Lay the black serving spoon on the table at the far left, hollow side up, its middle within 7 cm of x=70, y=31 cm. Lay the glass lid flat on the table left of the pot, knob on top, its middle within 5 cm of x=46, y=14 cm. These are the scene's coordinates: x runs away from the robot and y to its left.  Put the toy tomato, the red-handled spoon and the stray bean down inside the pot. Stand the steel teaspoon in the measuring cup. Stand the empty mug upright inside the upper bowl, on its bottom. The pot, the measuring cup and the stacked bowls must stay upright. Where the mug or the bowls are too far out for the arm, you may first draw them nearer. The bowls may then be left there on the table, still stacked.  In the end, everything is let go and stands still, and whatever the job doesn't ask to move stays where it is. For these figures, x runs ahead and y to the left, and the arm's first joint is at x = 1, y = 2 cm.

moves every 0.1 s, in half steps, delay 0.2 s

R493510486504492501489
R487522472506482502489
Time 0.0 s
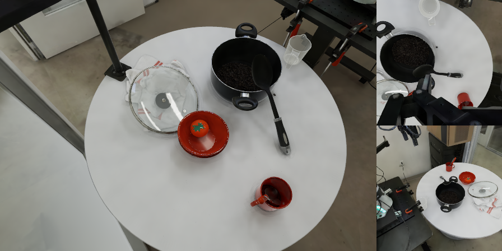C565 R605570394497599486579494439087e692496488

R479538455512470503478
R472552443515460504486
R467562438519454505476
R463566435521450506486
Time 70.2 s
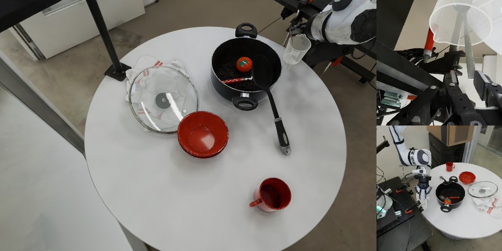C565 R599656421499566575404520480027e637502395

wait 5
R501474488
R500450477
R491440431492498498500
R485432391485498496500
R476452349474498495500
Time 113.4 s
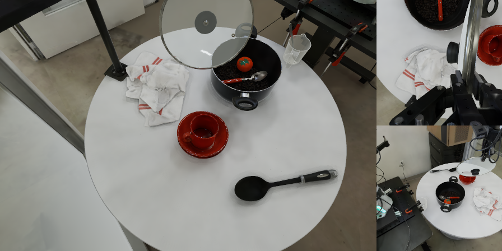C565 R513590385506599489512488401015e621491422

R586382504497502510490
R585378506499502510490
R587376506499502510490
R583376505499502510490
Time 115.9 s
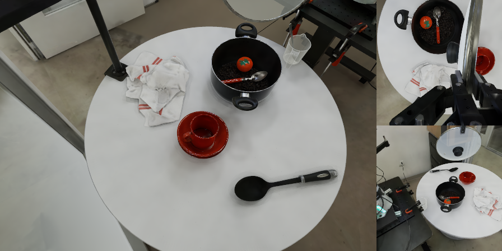C565 R542556390501599489511488401015e647478456

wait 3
R503500497e501500498
R508508492506496500490e499500489
R517520484515492500490e496500476
R525536476527488501490e492500461
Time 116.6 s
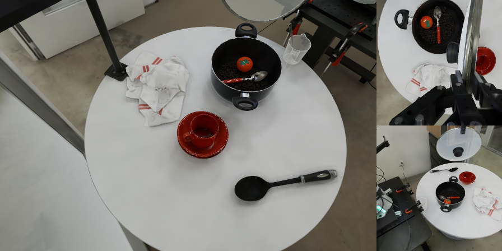C565 R542557390501599489511489401015e647478455

R534552472539484502490e488500445
R544566468549484501490e483502431
R548576465557482503490e478506420
R551584464563478504490e471510412
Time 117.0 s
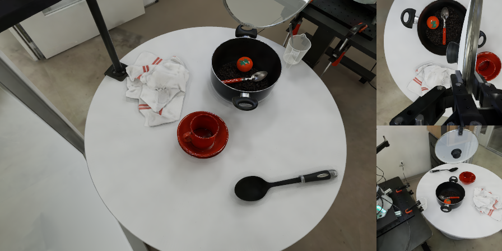C565 R547562385499600503520503402015e646478449

R551590464566476507490e467516406
R551592464566472507490e461522405
R552592460565470511490e456528406
R551588455563468512490e452532409
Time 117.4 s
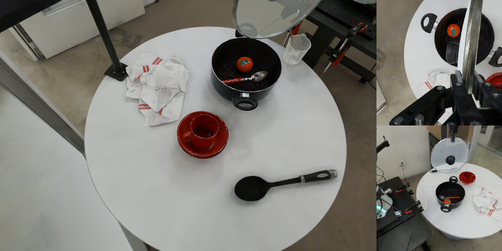C565 R556576377493594532533533412015e642480437

R551582449558464515490e446536414
R553576441550462515490e442540423
R554568436543462516490e439542432
R556556430535462517490e439544441
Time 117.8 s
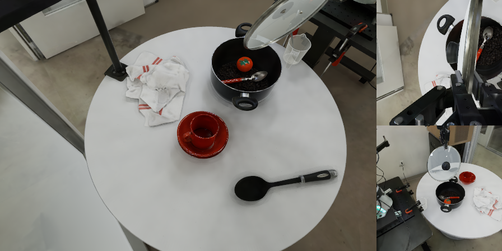C565 R566591368477581554546558433015e637484425

R555544423526462517490e439544449
R556532420516464517490e442542460
R554518419510466517490e444540469
R551506422504470516490e448536476
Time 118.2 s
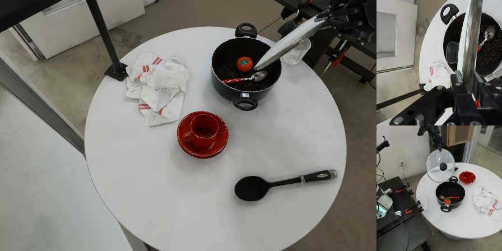C565 R576600354459572556554568451015e629489417

R548496428498476514490e451534481
R541488436496480514490e456530486
R532484448495484511490e463526492
R522482464497490510490e470520494
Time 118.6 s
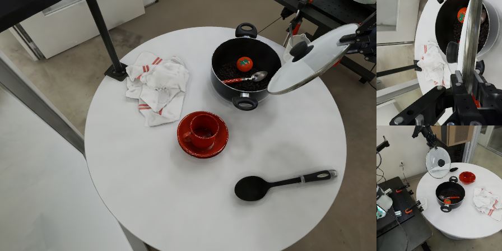C565 R585601341447571546558570458015e623494414

R511486480500494508490e478514496
R501488496502498507490e486510496
R496490507504500507490
R495492513506500508490
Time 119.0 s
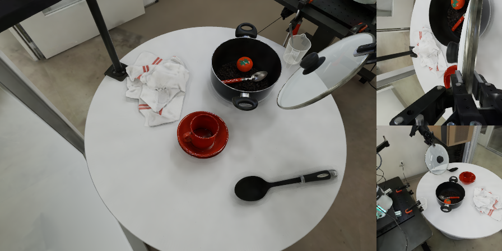C565 R589600334443572540559569458015e619496414

R495490513506500508490
R496490514506500508490
R496490514506500508490
R497492512507500506490
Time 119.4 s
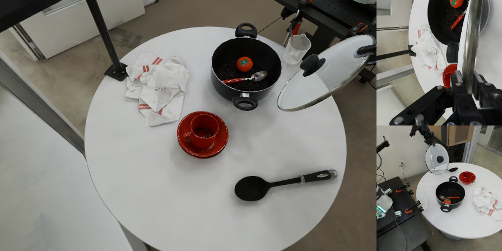C565 R589600334443572540559569458015e618496414

R498494508505500505490
R501498504
hold
hold
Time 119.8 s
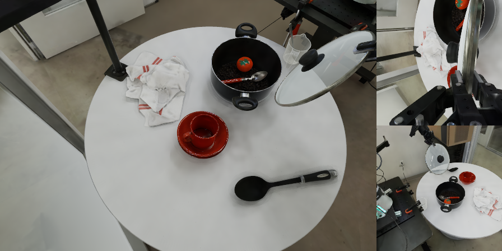C565 R588599336442570542557572460015e618496414

hold
hold
hold
hold
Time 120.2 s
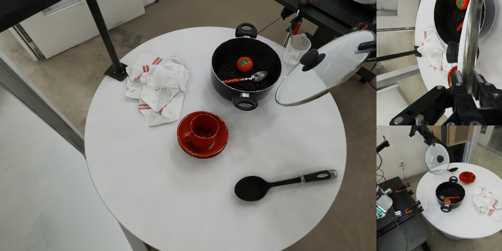C565 R589599336441569541557572460015e618497414

R496500501
hold
hold
hold
hold
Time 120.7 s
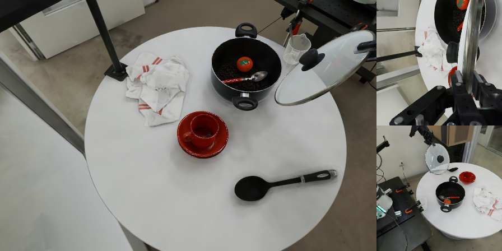C565 R588599336441569542557572460015e618497413

hold
R497526495498494499490
R494552490496486501490
R491596485493476502490
R492632483493468502490
R504644501494472500490
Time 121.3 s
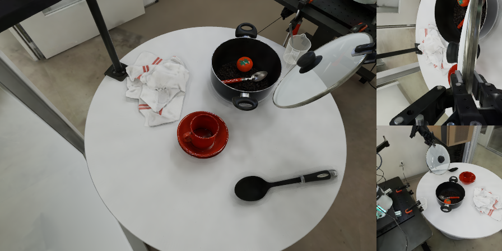C565 R587603335438568538557573462015e617498412

R518642517495480497490
R533626533497490495490
R539608541497494495490
R542596544
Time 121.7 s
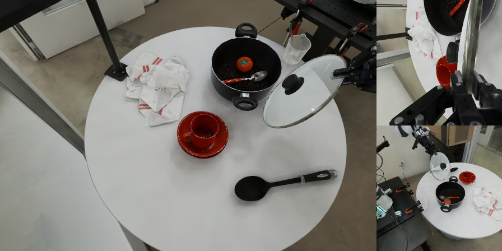C565 R587623336433568529560573468015e613503410

R544592547
R539578541
R535566534
R530552527
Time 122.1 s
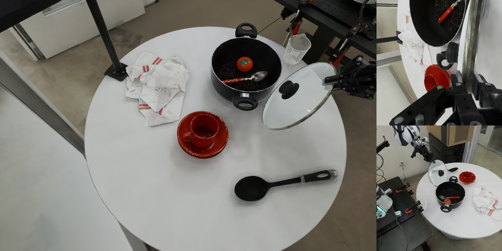C565 R591636343433568529561573469015e610508407

R528544520
R542544505500502500490
R556548492506504502490
R571558481509504504490
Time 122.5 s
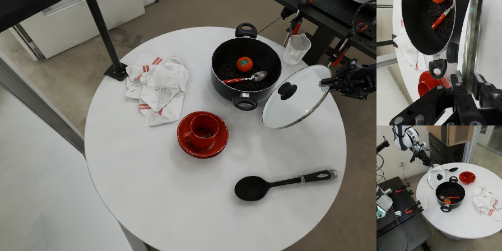C565 R593642346432568529561573469015e609511404

R577564473513506507490
R579576473511508505490
R581588476508508500490
R580600480507510498490
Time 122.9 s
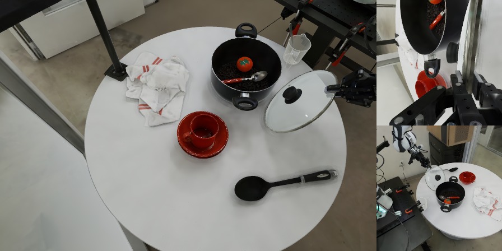C565 R600647342427561531555579473015e612518396

R581612484504510493490
R578622487503510490514
R575634491502510486500
R567640497500510484521
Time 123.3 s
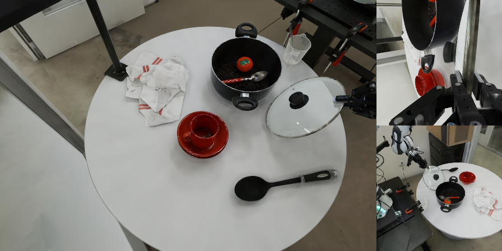C565 R607653338423555532549584476017e617528386

R553634502502510486515
R540620504501508488514
R534608503501506490508
R532600504501506490510
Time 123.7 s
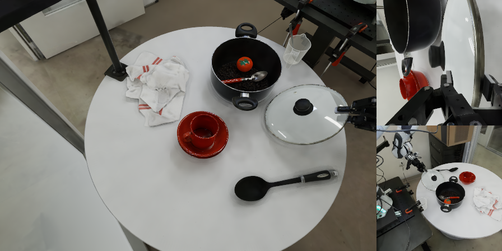C565 R614667336425557534551582475040e620539380

R532594504501504490500
R536586503501504490500
R541578502500504492500
R550562499500504492500
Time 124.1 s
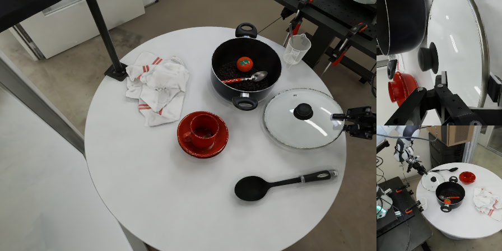C565 R615677334425557534551582475050e622547377

R557548496500504492500
R559538495500504492500
R558530499500504492500
R547528508502506492500
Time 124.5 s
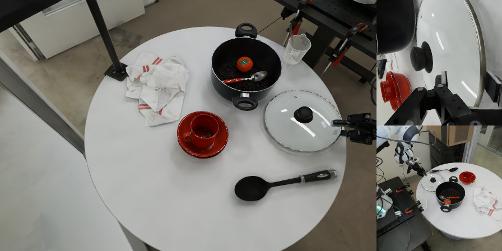C565 R619681331425558533552582474050e625552375

R537526516502508492500
R529526522504508491500
R528530528505508489500
R529530530505508489500
